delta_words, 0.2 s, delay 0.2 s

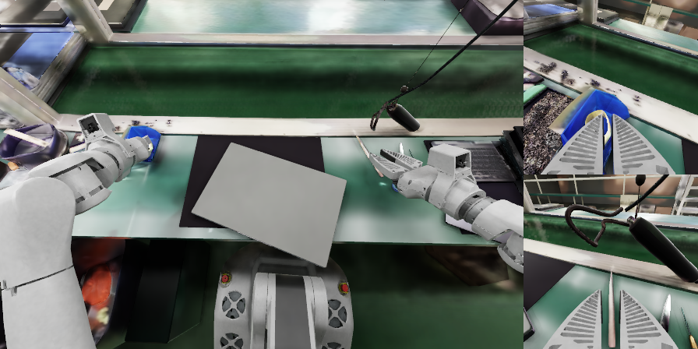R 329 510 324, -27 52 81, 95 0 32, 29. L -367 507 382, -21 66 73, 92 -12 37, 13. Base. Camera 554, -1 89 46, 100 1 0

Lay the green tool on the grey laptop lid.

R right 0 tipaway 0 open 1 L right 8 up 59 near 35 cw 1 open 1 B500500500
